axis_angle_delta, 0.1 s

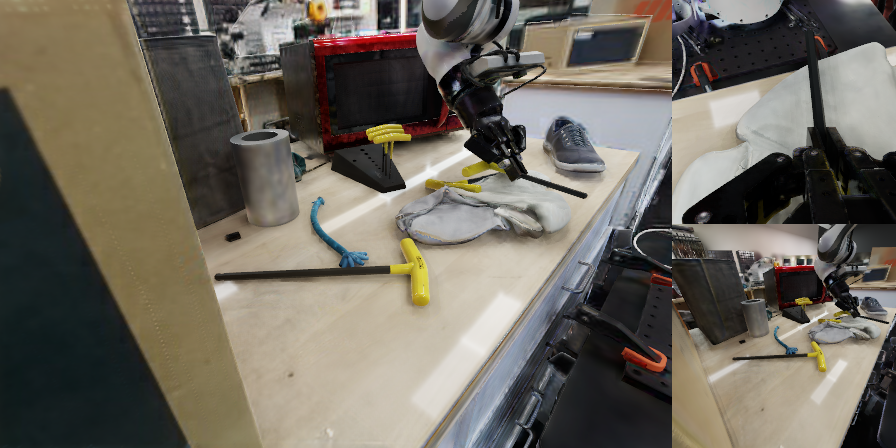R 376 -25 66, -71 25 -66, 32 95 2, 10. Camera 197 570 292, 65 -58 -49, -70 -71 -7

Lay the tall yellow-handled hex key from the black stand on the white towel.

position: 0.5 -0.3 -1.0; rotation: -0.68 -0.71 0.18 2.1; gripper: 0.0
